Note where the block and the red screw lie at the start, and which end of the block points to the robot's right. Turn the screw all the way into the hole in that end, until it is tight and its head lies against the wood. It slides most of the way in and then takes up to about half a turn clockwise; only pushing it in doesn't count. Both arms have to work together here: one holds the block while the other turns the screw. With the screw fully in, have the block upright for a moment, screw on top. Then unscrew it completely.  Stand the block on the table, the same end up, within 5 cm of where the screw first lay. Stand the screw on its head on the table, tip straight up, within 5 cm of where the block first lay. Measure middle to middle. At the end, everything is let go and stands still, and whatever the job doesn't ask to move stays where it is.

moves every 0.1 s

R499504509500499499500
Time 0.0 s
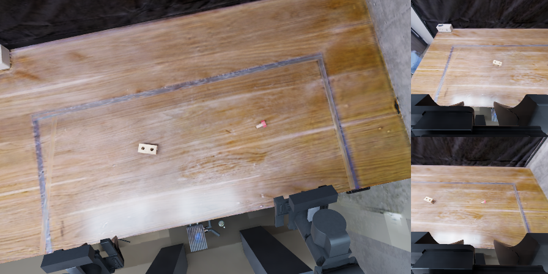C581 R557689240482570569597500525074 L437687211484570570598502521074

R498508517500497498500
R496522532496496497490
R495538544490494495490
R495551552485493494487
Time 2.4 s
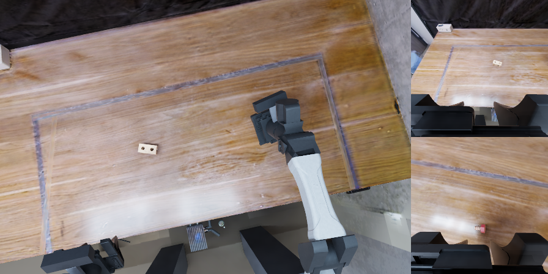C581 R552730291478587544590501543055 L437687211484570570598502521074

R499498501
R499498502
R500498502
R500498502
R500498502
R500498502
R500498502
R500498502
R499501505502502500500
R499504508502504500500
R498511512502505500500
R497517516502506500500
R496521517502506499500
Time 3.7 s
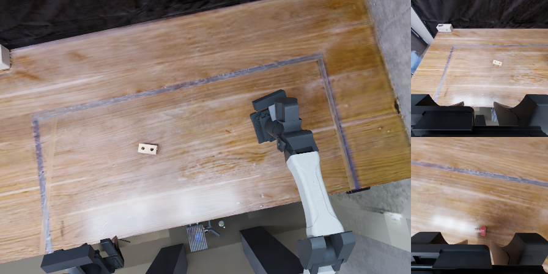C581 R552732293478587544591502541055 L437687211484570570598502521074

R496521516502505499500
R498516514503505499500
R498512514503504499500
R498508513504504499500
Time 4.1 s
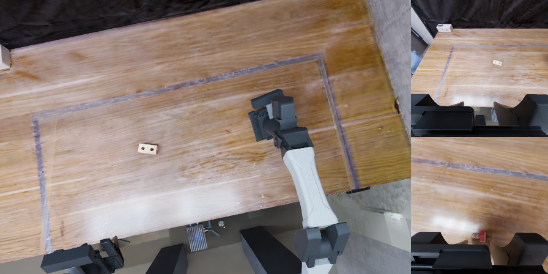C581 R552738294479588543592502540055 L437687211484570570598502521074

R498507512504503499500
R499505509503503499500
R499504508503503499500
R499504507502503499500
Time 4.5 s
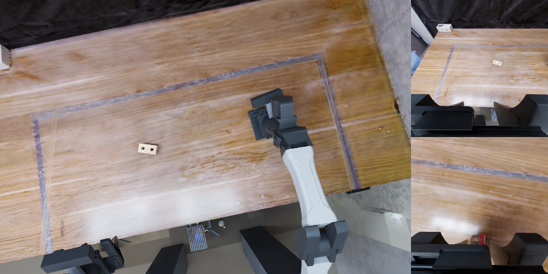C581 R551739295479587544592502539055 L437687211484570570598502521074

R499503507502503499500
R499503507503503499500
R499502505502502499500
R499502503
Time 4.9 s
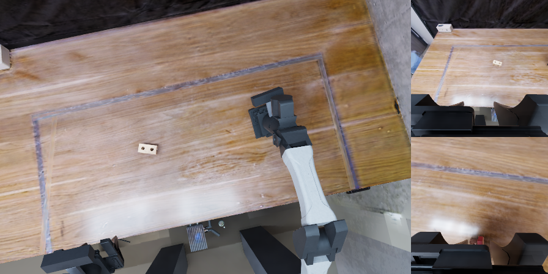C581 R552739297480586547593501537055 L437687211484570570598502521074

R498503500
R498503499
R498503498
R499502498
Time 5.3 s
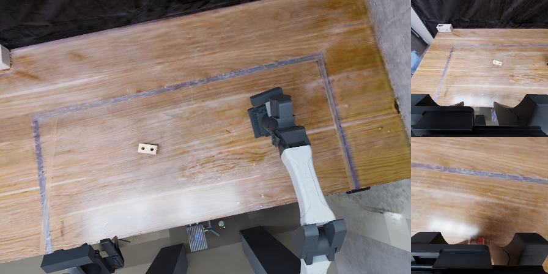C581 R551739298481586547593500537055 L437687211484570570598502521074

R500501498
hold
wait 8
R500501498499500500460
R500501499500500499460
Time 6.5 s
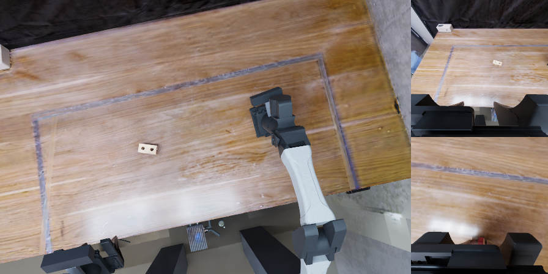C581 R551739298481586547593500537036 L437687211484570570598502521074

R501501499500500499460
R500501498499500500470
R500501498499500500470
R500501498500500500470
hold
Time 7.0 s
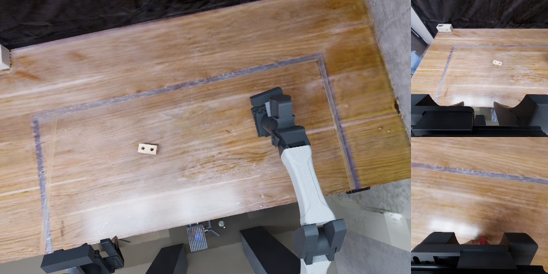C581 R551739298481586547593500537031 L437687211484570570598502521074

hold
hold
hold
hold
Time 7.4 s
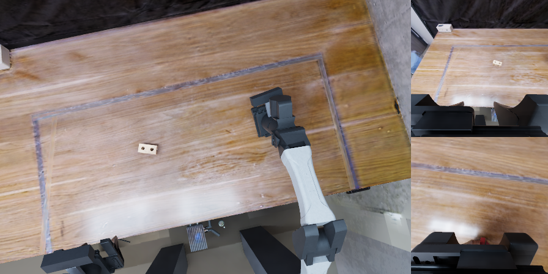C581 R551739298481586547593500537031 L437687211484570570598502521074

R502498499499505500490
R503495500499509500490
R502491496500524500490
R500487492500538501490
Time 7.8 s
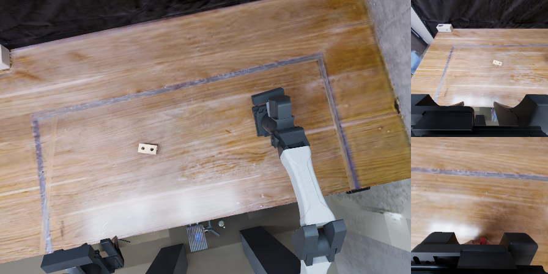C581 R551739298484586548595501531031 L437687211484570570598502521074

R494487479499550501490
R487488469499556501490
R481488466499556501490
R479488466499554501490
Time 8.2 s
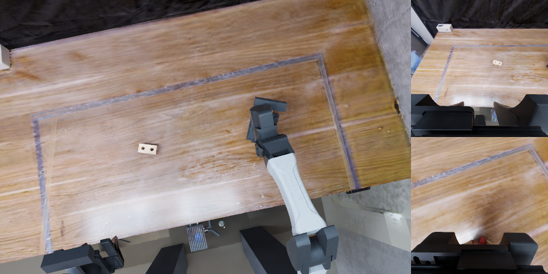C581 R548739290508587549599500484031 L437687211484570570598502521074

R481489477501541502490
R485490486502529502490
R492493493502517502490
R497497498501510502490
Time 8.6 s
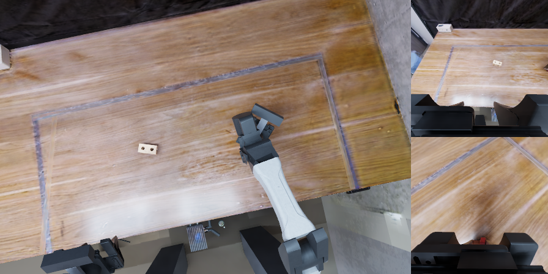C581 R542739284523586545589500454031 L437687211484570570598502521074

R500499499500506501490
R500500499499504501490
R500501498499503501490
hold
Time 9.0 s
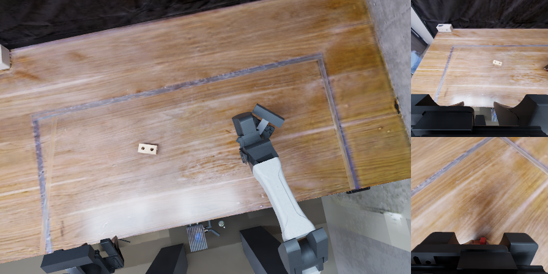C581 R542739284524586545587501451031 L437687211484570570598502521074

hold
hold
hold
hold
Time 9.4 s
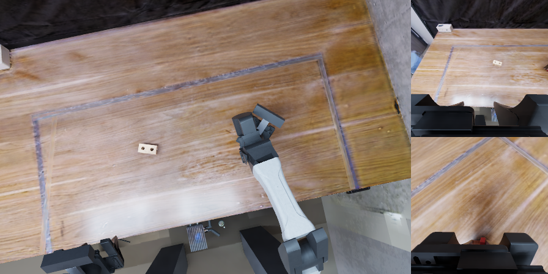C581 R542739284525586545587501450031 L437687211484570570598502521074

hold
hold
R500500499
hold
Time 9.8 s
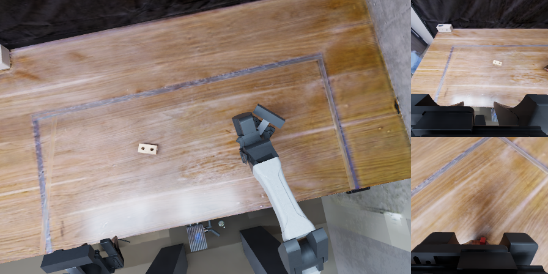C581 R542739284525586544586501449031 L437687211484570570598502521074

R500500500499499500519
R499500503500499500519
R499500504500499500524
R498498505501499501506
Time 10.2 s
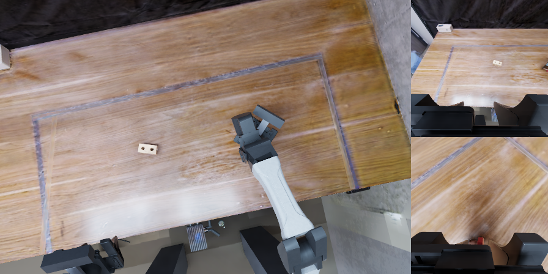C581 R542740282526587542586498449053 L437687211484570570598502521074

R498494503501499501500
R499492500
R499484497500500500500
R498476493
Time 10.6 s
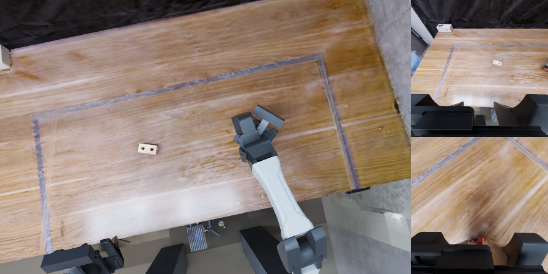C581 R542740282526588541586498449053 L437687211484570570598502521074

R492465499503496501500 L500500502499503502500
R486456508508491503500 L500501504499506504500
R479448518514480506500 L503506513496515509500
R476441524520470509500 L505511523493524513500
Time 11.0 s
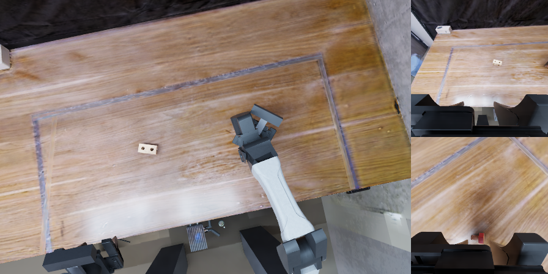C581 R540737281521588542590498457053 L437687212484570570599507515074

R480440526525462511500 L510519537488533517500
R485442525528457512500 L514525545485538519500
R492450525531455512493 L516528548484541520494
R501457526533456512493 L516528546483542520494
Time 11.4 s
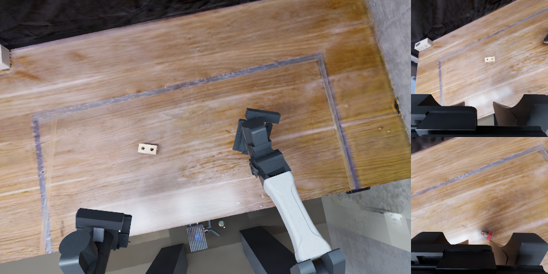C581 R536730282492583555599514495045 L440694226495577564595524479068

R509464522534457511500 L516529543482543521500
R509465518536458510506 L516531540481543521500
R509467513538458509500 L518535538480544521500
R509467509540458509500 L518538536480544521500
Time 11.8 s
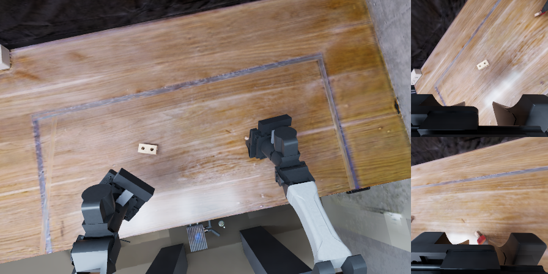C581 R542734282461570560592523533047 L444700244502583555572537442069

R508468507541460509500 L518541535481545521500
R508469505542461509500 L517543534482545522500
R505469503542462508500 L516546533483545522500
R501471501542462508500 L516547532484546522500
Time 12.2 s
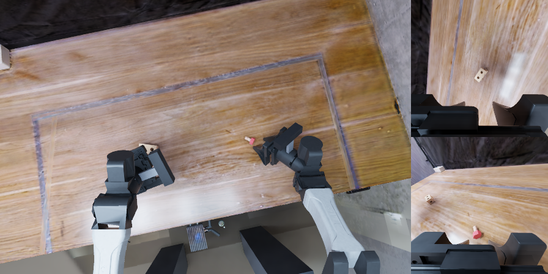C581 R546735281437551558575522563047 L448707258505589546539541418069

R500479500537466507500 L515549528485542521500
R500492497531471506500 L514550525487538519500
R500501496522479504500 L511543516489528515500
R501502497516486502500 L508537510490520512500
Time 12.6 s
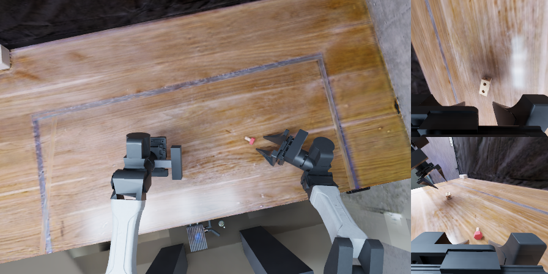C581 R547733281418531548553508585047 L452718271506592540500540408069

R501496499513492501500 L504526500491512508500
R502492502511495500500 L501519495493507506500
R504491503510498499500 L500518489492504504500
R505493504508499499500 L500518489492503504500
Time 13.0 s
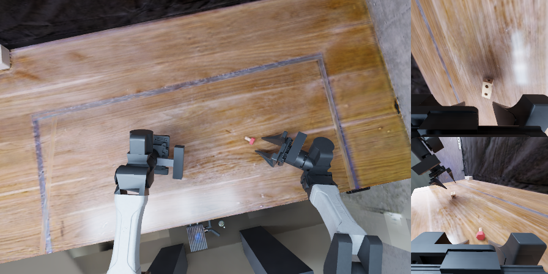C581 R546734280414527543546505589047 L453720274505592539490539409069

R505493504507500499500 L501518489492502503500
R505494504507500499500 L501518489492502503500
R505495503506501499500 L501517490493502503500
R503496501504501499500 L501515493494501502500
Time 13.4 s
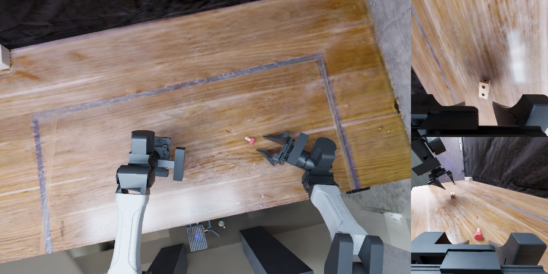C581 R547733281414525544546501589047 L453722272504594535488535407069

R501497500 L501511496496501501500
R500496501 L500507498
R500495501
R500496501 L500493503
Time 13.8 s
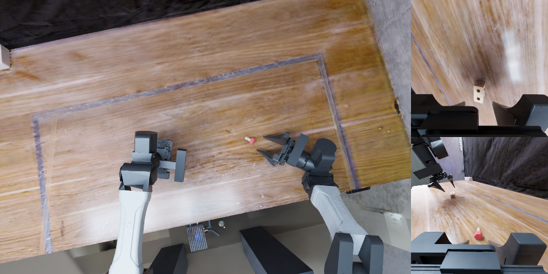C581 R547733280414525545546500589047 L453726270503595530487530406069

R500496501 L500493503
R500496501 L499493503
R500497500 L499493503
R500497501 L500493503
R500497501 L500493503
R500496501 L500494503
R500496501 L500494503
R498497504502502500500 L499498503
R497499508502503500500 L499502503501499500500
R493506508501503500500 L499511505500499500500
R489512506 L498519505498499500500
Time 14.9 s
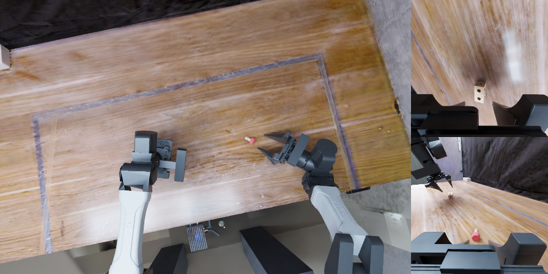C581 R547732282416524548548496587047 L453726271503595531487531406069

R485516505 L498524507498499500494
R482521503496500501500 L498533505496499500494
R485524501494500501500 L498539500494499501493
R489527501493500501500 L498538499494499501500
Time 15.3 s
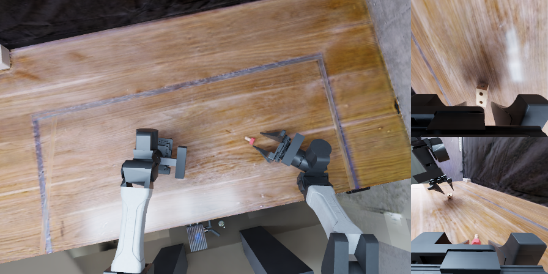C581 R544731283415523548548494587047 L453729273503595531487531406057

R493525501494500501500 L498531500495499501494
R495521502495500501500 L498527501496499500500
R495518502496500501500 L498523500497499500500
R495517502496500501500 L498520497496499500500
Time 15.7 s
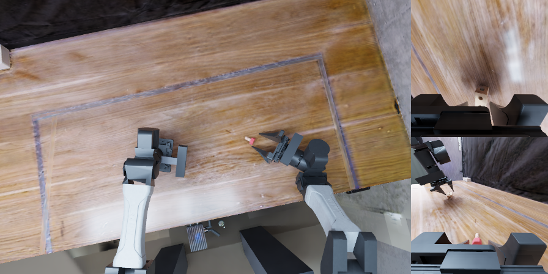C581 R543733283415524548548496587047 L453732274503595530487530406054

R495517502496500501500 L498519497496499500500
R495518502496500501500 L498519497496499500500
R496515501496500501500 L498519497496499500500
R497508502 L498520497496499500500
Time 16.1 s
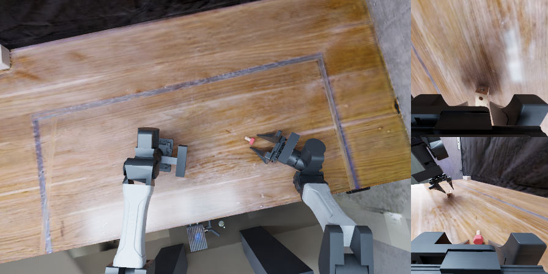C581 R542738283415525547548500588047 L453733274503595530487530406054

R499499503 L498519496496499500500
R500496504 L499512497
R500498502 L499505498
hold
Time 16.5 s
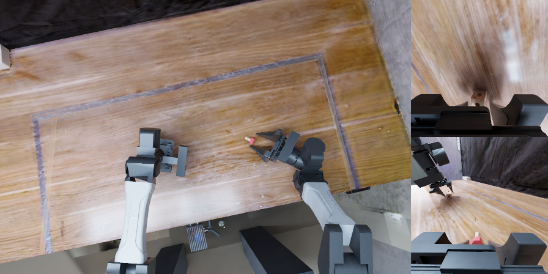C581 R542737284415524547548499587047 L453737273503596527487528405054

hold
hold
R500501499500500499460 L500501499500500500460
R500501499500500499460 L500500499500500500460
R500501499500500499468 L500500499500500500460
